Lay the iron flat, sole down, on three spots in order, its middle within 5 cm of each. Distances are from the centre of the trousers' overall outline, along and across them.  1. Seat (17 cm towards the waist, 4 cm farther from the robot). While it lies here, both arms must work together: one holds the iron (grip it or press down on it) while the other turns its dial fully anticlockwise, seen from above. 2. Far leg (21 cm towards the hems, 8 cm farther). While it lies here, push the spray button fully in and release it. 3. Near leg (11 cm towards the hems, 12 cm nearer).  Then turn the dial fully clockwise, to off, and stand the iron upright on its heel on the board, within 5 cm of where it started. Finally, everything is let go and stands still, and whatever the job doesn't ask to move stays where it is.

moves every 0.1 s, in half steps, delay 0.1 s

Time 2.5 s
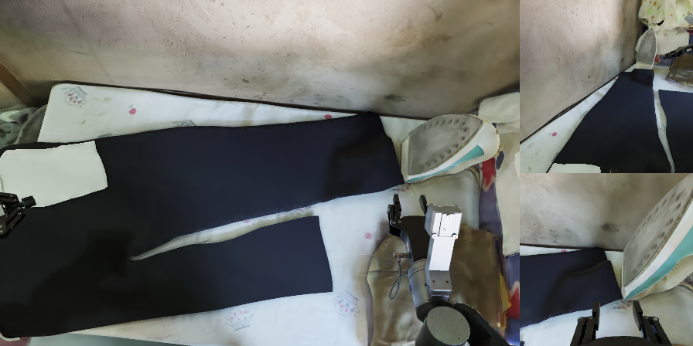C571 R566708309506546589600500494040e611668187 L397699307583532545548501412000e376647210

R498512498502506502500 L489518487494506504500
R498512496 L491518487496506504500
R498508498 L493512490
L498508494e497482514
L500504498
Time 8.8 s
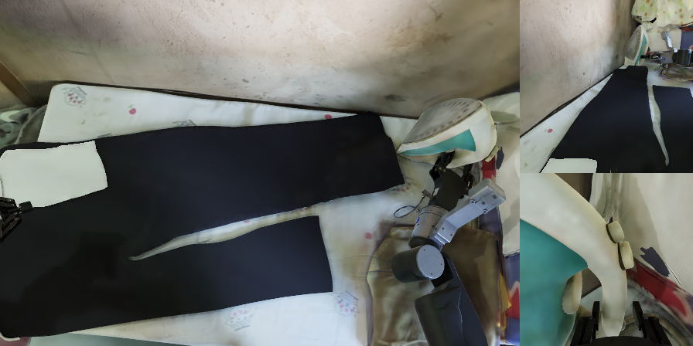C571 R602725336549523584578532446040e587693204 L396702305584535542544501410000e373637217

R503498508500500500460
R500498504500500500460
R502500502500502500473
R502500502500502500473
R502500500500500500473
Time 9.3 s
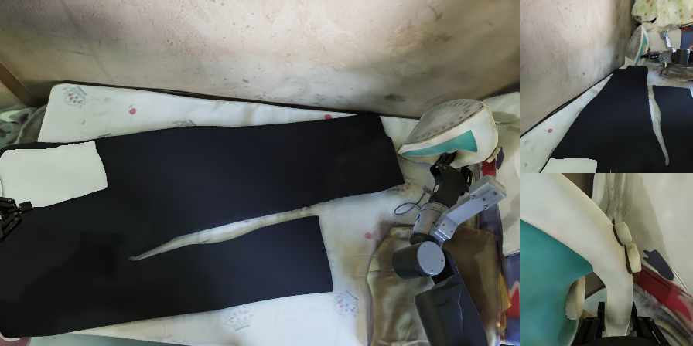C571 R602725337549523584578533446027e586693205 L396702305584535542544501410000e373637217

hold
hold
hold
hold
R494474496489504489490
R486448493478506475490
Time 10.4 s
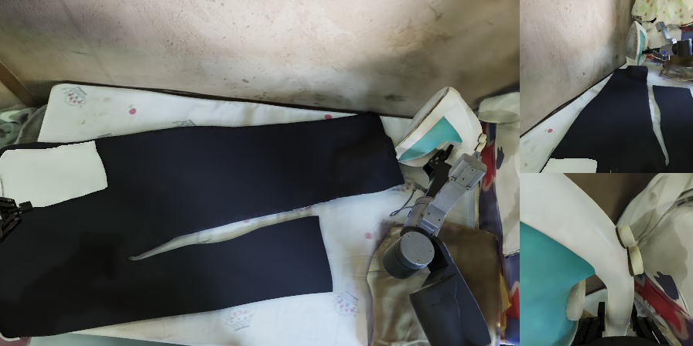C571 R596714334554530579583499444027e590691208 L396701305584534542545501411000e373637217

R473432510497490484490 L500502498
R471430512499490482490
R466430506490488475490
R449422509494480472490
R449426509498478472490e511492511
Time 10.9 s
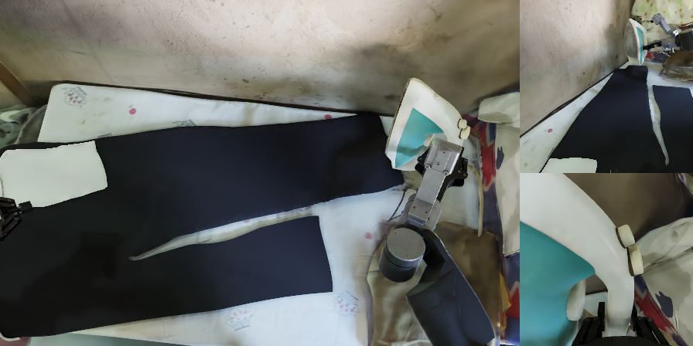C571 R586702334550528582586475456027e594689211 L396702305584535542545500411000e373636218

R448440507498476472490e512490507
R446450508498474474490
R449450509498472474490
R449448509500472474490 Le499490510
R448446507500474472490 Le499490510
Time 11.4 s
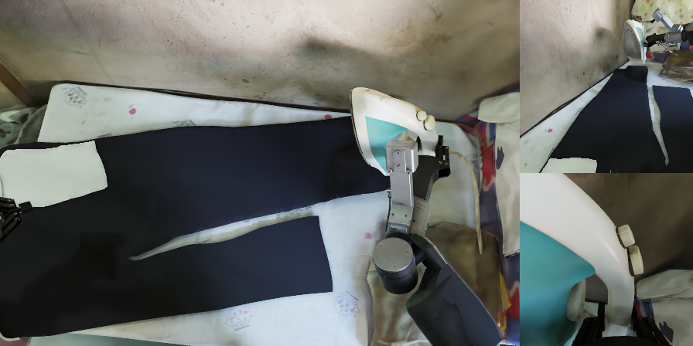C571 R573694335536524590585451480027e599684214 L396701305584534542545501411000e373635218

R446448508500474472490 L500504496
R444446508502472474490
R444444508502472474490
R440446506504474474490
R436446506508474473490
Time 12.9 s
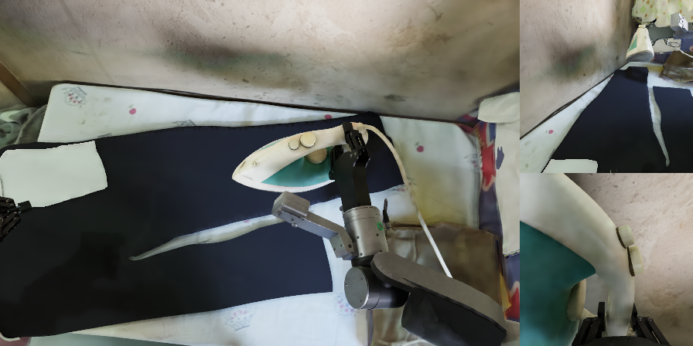C571 R530680333487512598537409516027e609666233 L396702305584535542544501410000e373633219

R446460500515482487490
R446460500513482487490
R434462496515478481490
R444464498513482487490
R444462498515482487490
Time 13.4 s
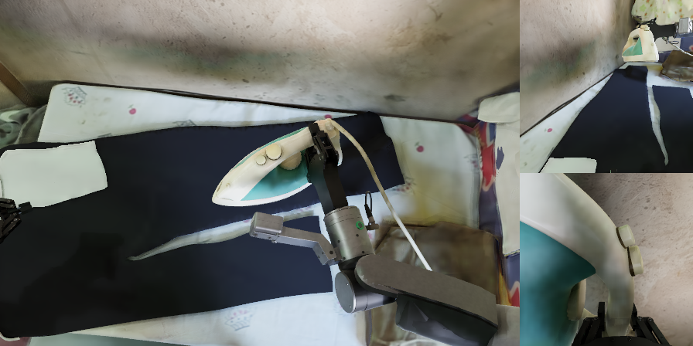C571 R515677331472509596521403515027e608661241 L396702304584535542545500410000e373633220

R434462496517478483490
R440464496513480487490
R438462498513482491490
R430466497513480489490
R419466491511478489490
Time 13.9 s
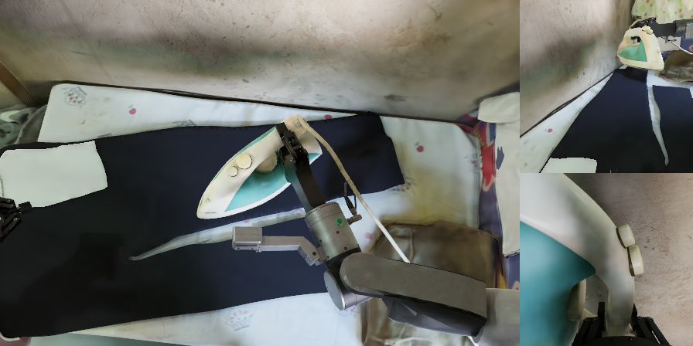C571 R501674330458507590505401510027e605656249 L396702305584535542544500410000e373633220

R419466493511478491490
R420466495512480493490
R419470493512480495490
R446472496510486499490
R446476496508488499490
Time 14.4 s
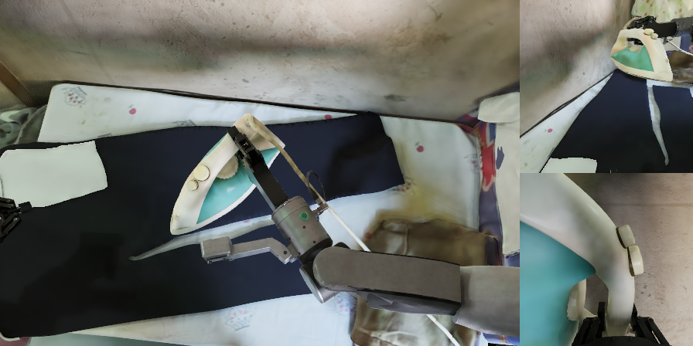C571 R484672328444507583498400507027e597653258 L396702305584535542544501410000e373633220

R434478496506486500490
R415476490506480500490
R443474494508486501490
R448476497506488502490
R436480498506488502490
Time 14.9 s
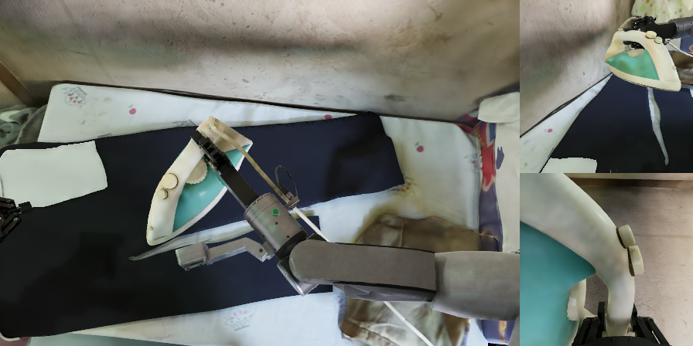C571 R470673327436508576495400506027e590653263 L396702305584535542544501410000e373633220

R417478491506484504490
R441476494506488504490
R446478496504488504490
R436480496504486502490
R419478491504484504490
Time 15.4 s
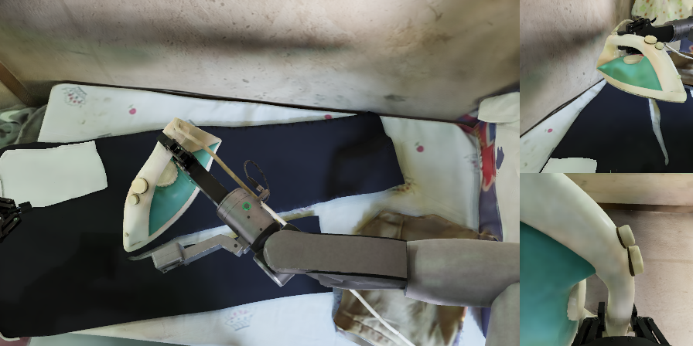C571 R454674325427508568494400505027e581654268 L396702305584535542544501410000e373633220

R444474496506490504490
R446476496504490504490
R434478496504486504490
R419478491504482504490
R448476497504490504490
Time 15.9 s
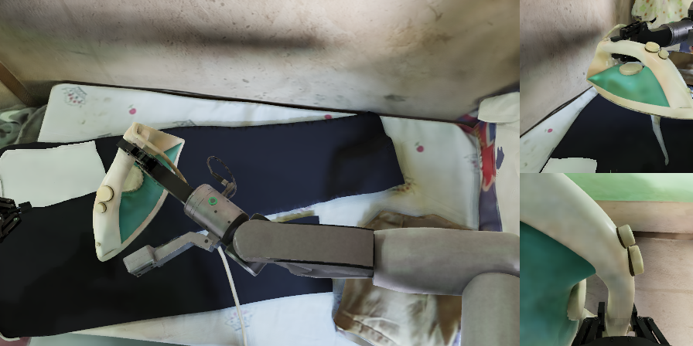C571 R438674322420508559494400504027e570654271 L396702305584535542544501410000e373633220

R452488499504490504490
R440502500504486504490
R427512495504484504490
R453504493504490504490
R468516498502492504490
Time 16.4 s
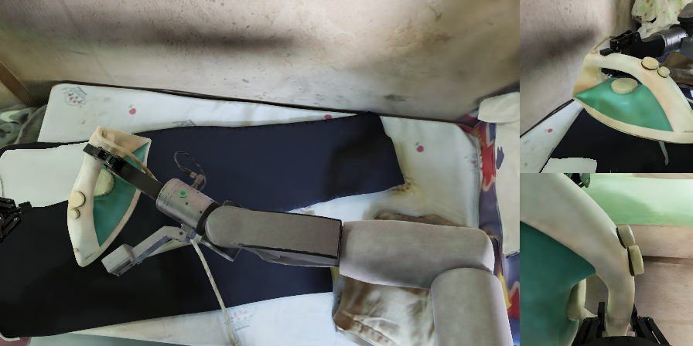C571 R426679322414507551493400503027e560656272 L396702305584535542544501410000e373633220

R466536500502490504490
R462554498502490502490
R474528496502494504490e471528488
R478528497502494504490e475530486 L508508503
R476540502500492504490 L514516507
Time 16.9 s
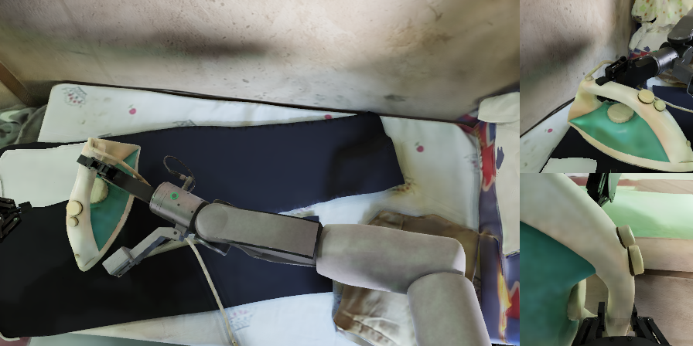C571 R420690322411506544494400501027e553661270 L396702305584534543545501411000e373632221

R474552502500492504490 L518520505
R480532499 L514516499
R486524497 L514516499
R488520497 L514516503
R490522497 L516516501
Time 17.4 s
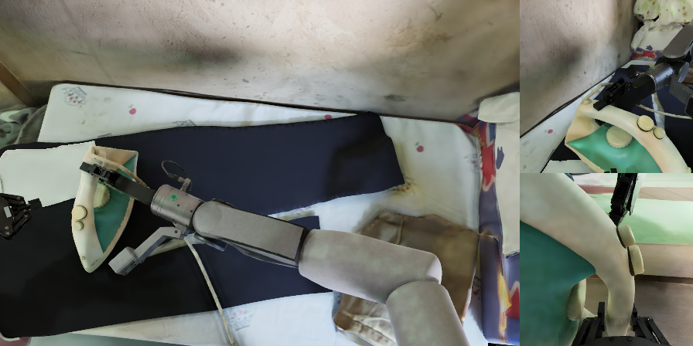C571 R417703322409506542494400501027e547667267 L399705307584534543545501411000e373630226

R490514497 L514516499
R490506497e489518487 L510512499
R492502495e493518486 L512512499
R494500498 L510512501
R494502496 L512512501
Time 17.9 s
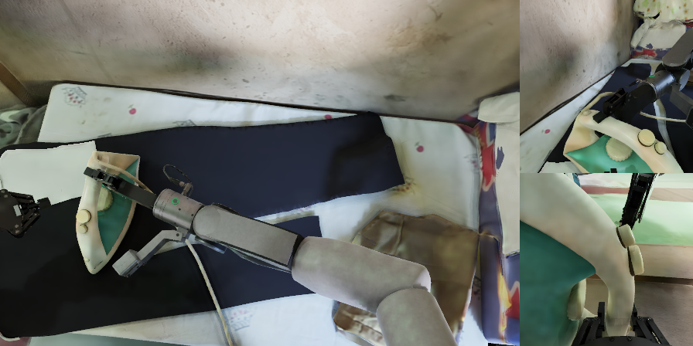C571 R417707322409505541495400501027e544671264 L402707308584534543545501411000e374628232

R494504496 L512516499
R494508496 L510514499e506494528
R494510496 L510512497
R496510498 L506508496
R498508498 L504502498
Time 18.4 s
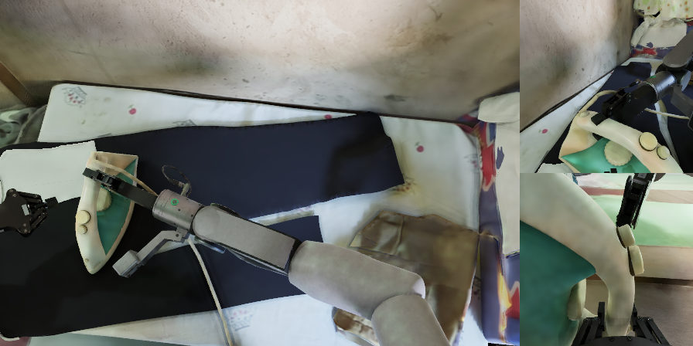C571 R416708322409503541496400500027e543673262 L404710309584535542545501411000e375627236

R500508498e498496504
R500508496e498492506
R498506496
R498506496
R500506498
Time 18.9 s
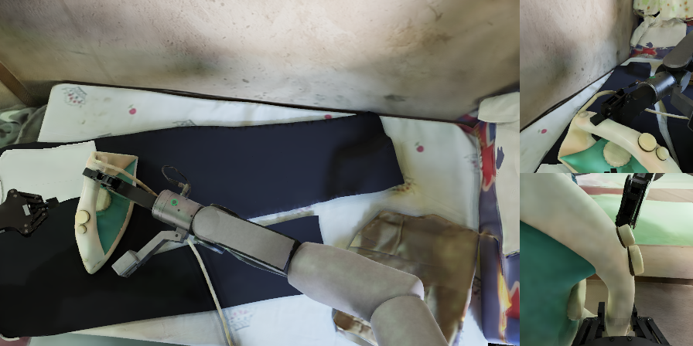C571 R416708322409503541496400500027e543674262 L404710309584535542545501410000e375627236

R500506496
R500506496
R500506496
R500506496 L517510517498498500500
R500506496 L532520534
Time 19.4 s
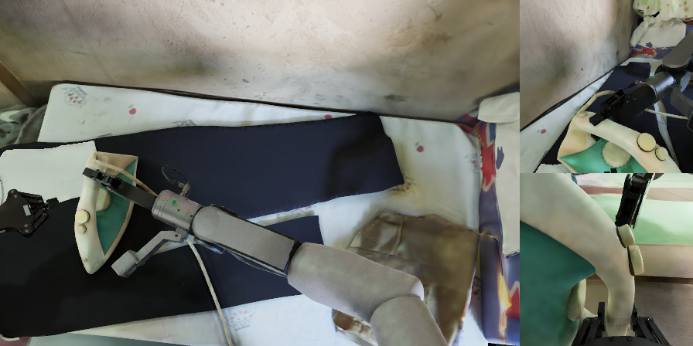C571 R416708322409503542496400500027e542674261 L404711310583535543546500411000e375627238

R500506498 L532516522
R500506498 L527516516498500502500
R500506498 L525516518
R500506498 L529512518
R500506498 L519510513
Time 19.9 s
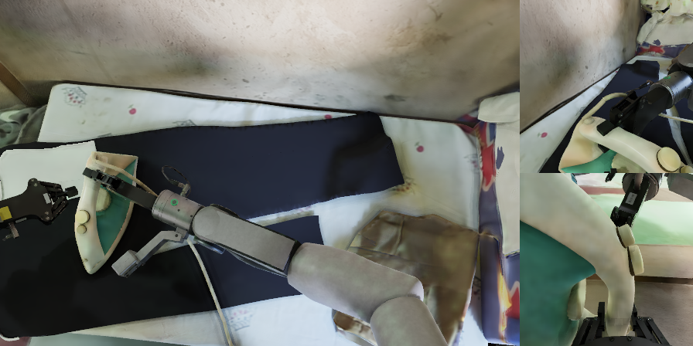C571 R416708322409503541497400500027e542674261 L412714316583536544547500412000e378627245

R500506498 L518506505
R500506498 L518504501
R500506498 L518500499
R500506498 L510498501
R500506498 L504504502
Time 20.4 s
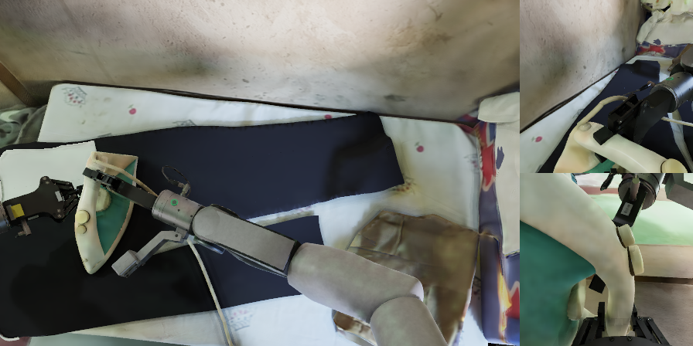C571 R416708322409503541497400500027e542674261 L415715317583536543546500411000e379627247

R500506498 L500510500
R500506498 L498514500
R500506498 L498514500
R500506498 L500510498
R500504498 L498510496
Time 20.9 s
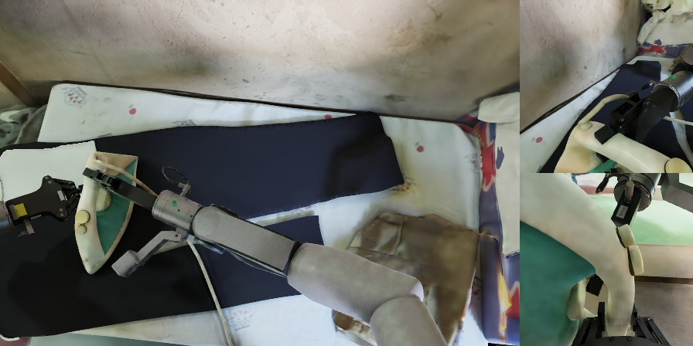C571 R416708322409503541496400500027e542674261 L415717318583535544547501412000e380628249

R500504498 L498508494
R500504498 L498508494
L498508494
L498508494
L498508494
L498508494
L497512486
L495516478
L494516468
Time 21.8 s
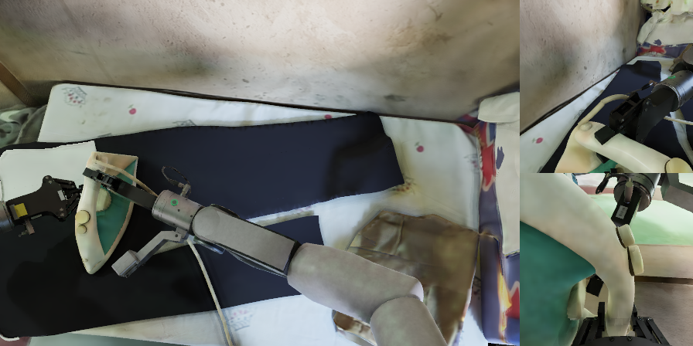C571 R416708322409504541496400500027e542674261 L415717317583534544547502412000e379628248

L493514456
L493514450494500502500
L493514450494500502500
L496502466494500500500
L497490482494500500500
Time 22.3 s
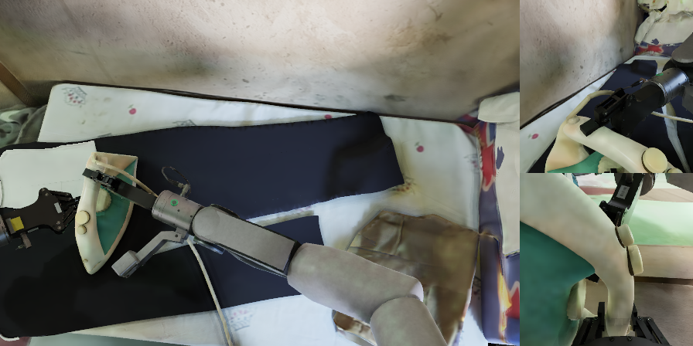C571 R416708322409504541496400500027e542674261 L414717310582535545547501412000e378627245

L499488510
L503486540
L509500544
L515508541
L510520523
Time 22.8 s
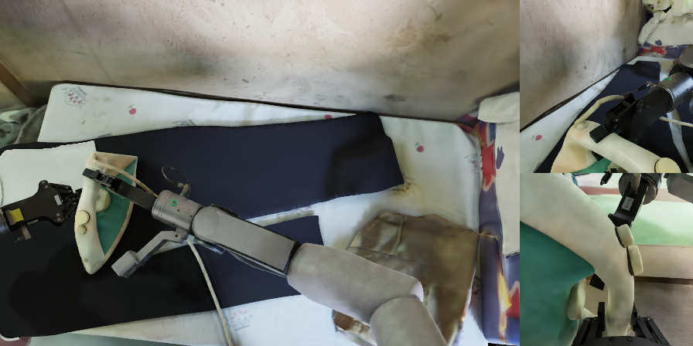C571 R416708322409503541496400500027e542674261 L415716317582535545548500412000e378627246

L500528506
L493522484
L494512468
L495504460
L501504456
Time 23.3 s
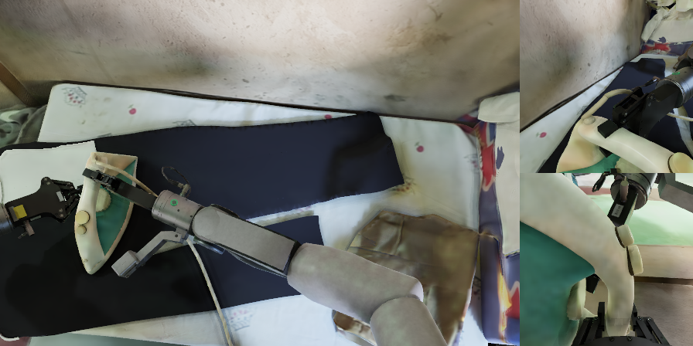C571 R416708322409503541496400500027e542674261 L413718316581536547549502413000e379629248

L508504465496506498500
L510504469496506498500
L510502469
L508502469
L505500484
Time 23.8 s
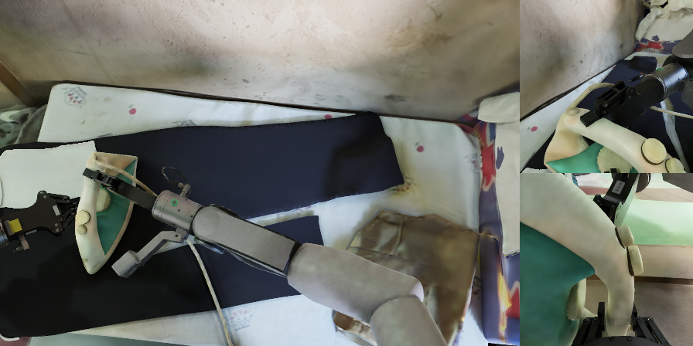C571 R416708322409503541496400500027e542674261 L413718310582536544547500412000e377627244

L504490494
L504478498
L502480502
L499488508e495502482
hold
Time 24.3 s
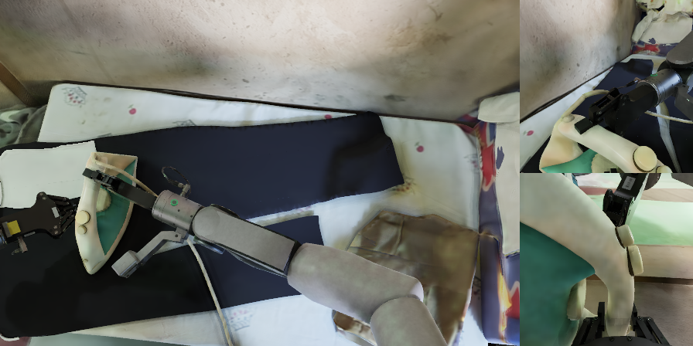C571 R416708322409503541496400500027e542674261 L414716309583536543546499411000e376626241

hold
hold
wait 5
L501500514
L502500530500498500500
L511504541
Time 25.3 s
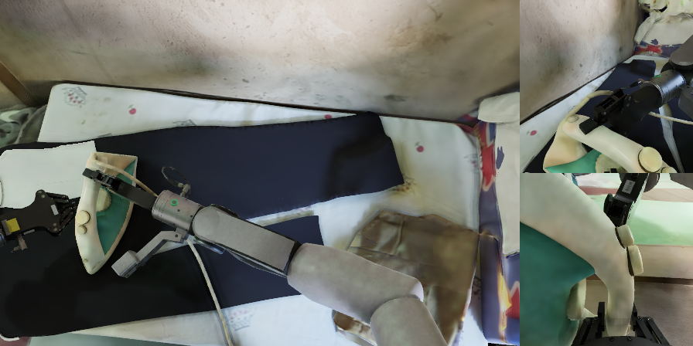C571 R416708322409503541496400500027e542674261 L414716312582536545548499412000e377627242

L515508543
L512518523
L504528504
L497522484
L494514468
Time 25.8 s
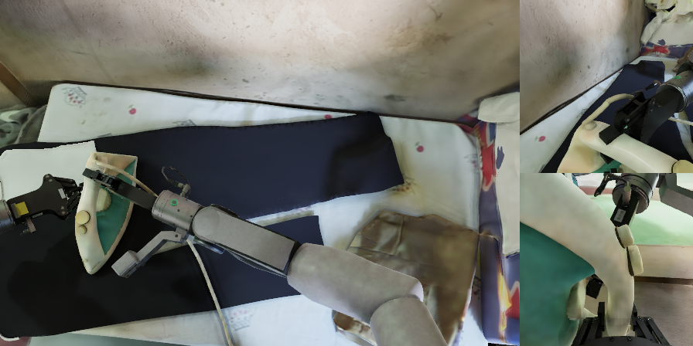C571 R416708322409504541496400500027e542674261 L415718318582535546549500413000e379629248

L497504460
L503502458
L508502469
L510504469
L510502471
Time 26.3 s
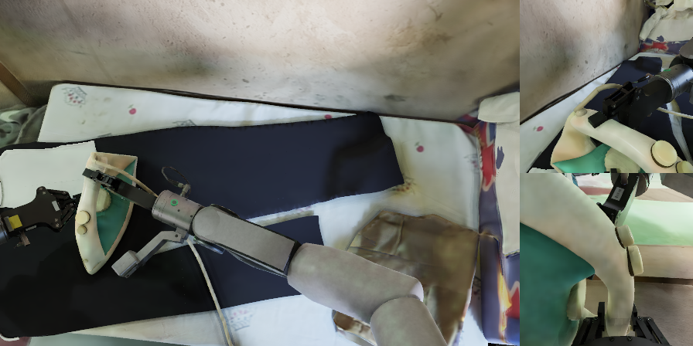C571 R416708322409503541496400500027e542674261 L412719312581536546549501413000e378628244

L508502471
L507500484
L506490494
L506478500
L504480502
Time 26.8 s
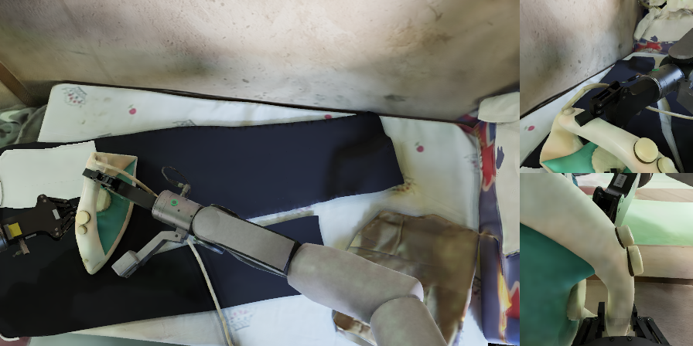C571 R416708322409503541496400500027e542674261 L414717308582537544547499412000e376627241

L502488506
hold
hold
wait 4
L503500516
L504498532
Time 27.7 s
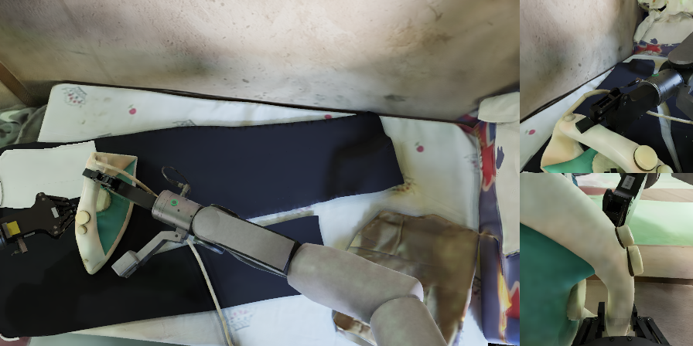C571 R416708322409503541496400500027e542674261 L414716310582536545548499412000e376627241

L509502542
L513506543
L508520524
L500528506
L495522482
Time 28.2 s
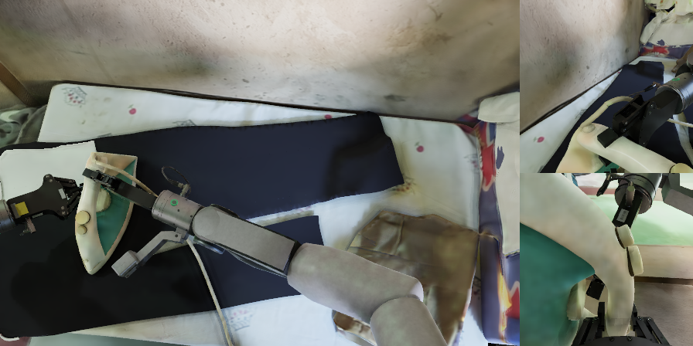C571 R416708322409504541496400500027e542674261 L416717319582534545548501412000e379628248

L490516467
L493510454
L501506454
L506504466
L510504465
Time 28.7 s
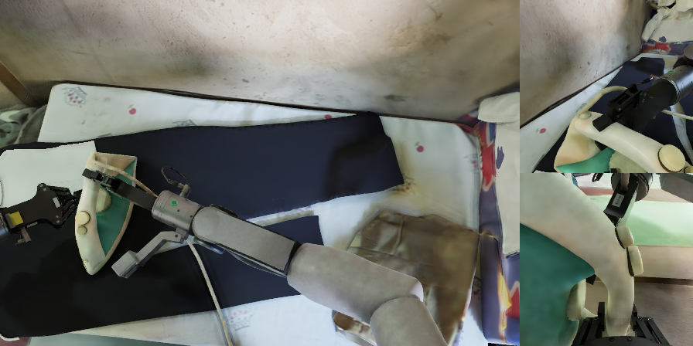C571 R416708322409503541496400500027e542674261 L412718314581536547550501414000e378628245

L510506463
L500500500500500500500
L500500500
hold
hold
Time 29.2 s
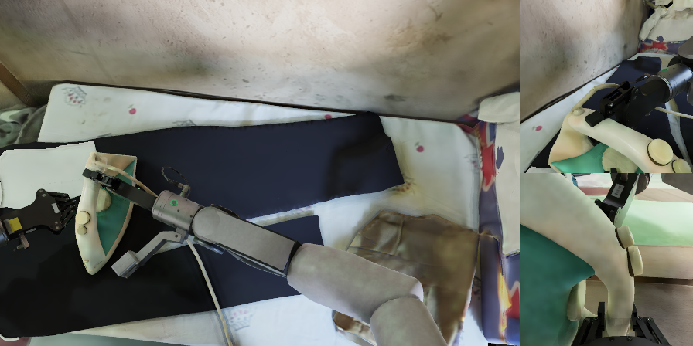C571 R416708322409503541496400500027e542674261 L412719312581536547550501413000e377628244

hold
L510486501498502498500
L516474505498504498500
L520480527
L523492543
L510516527
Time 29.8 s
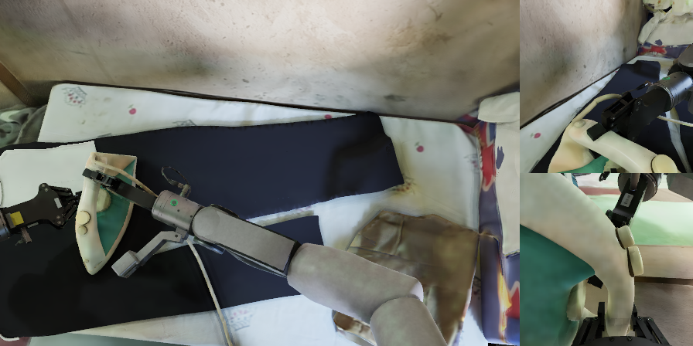C571 R416708322409503541496400500027e542674261 L416716316582535545549500413000e377627244

L498530506
L493522484
L490516471
L487514457494500502500
L489512453494500502500
